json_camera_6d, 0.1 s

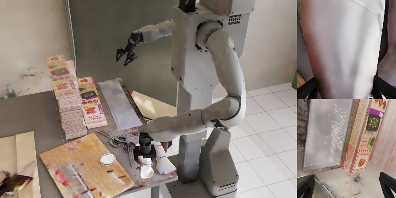R -197 -266 2366, -51 85 11, -61 -27 -74, 89. L -20 330 1742, -2 75 66, 99 -8 11, 70. Base. Head 3 57. Camera 1321, 0 -83 -56
{"right": {"position": [-0.197, -0.266, 2.366], "rotation": [0.603, 0.450, -0.659, -0.612, -0.269, -0.744], "gripper": 0.089}, "left": {"position": [-0.020, 0.330, 1.742], "rotation": [-0.134, -0.658, 0.741, 0.991, -0.077, 0.112], "gripper": 0.070}, "base": [0.000, 0.000, 0.000], "head": [0.047, 0.992]}

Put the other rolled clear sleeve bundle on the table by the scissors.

{"right": {"position": [-0.196, -0.266, 2.367], "rotation": [0.602, 0.452, -0.659, -0.613, -0.268, -0.743], "gripper": 0.089}, "left": {"position": [-0.020, 0.349, 1.756], "rotation": [-0.138, -0.662, 0.737, 0.990, -0.082, 0.111], "gripper": 0.030}, "base": [0.000, 0.000, 0.000], "head": [0.047, 0.992]}
